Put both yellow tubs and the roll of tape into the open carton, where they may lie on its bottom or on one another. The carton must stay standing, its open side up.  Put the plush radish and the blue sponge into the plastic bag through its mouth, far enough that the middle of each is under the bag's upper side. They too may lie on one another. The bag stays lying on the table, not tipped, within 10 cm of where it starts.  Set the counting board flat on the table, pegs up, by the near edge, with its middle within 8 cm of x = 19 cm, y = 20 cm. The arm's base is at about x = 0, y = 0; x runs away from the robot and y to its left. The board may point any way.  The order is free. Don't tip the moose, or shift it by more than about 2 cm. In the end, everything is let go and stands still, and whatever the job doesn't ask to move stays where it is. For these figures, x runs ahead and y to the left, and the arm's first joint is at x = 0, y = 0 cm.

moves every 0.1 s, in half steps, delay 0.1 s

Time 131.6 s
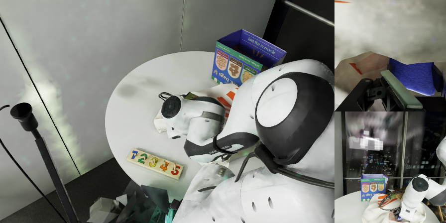C550 R546714396546584529573483434057e561577304

R498500504
hold
hold
hold
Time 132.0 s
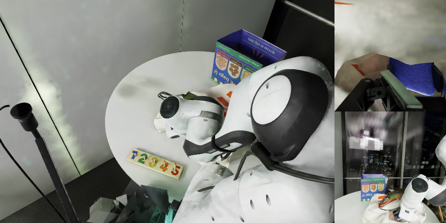C550 R546714397547584529572483433057e560576305

hold
hold
R500500500500500500519
R500500500500500500519
R500500500500500500519
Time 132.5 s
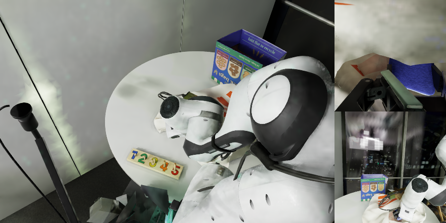C550 R546714397547584529572483433060e560576305

R500500500500500500513
R500500500500500500505
hold
hold
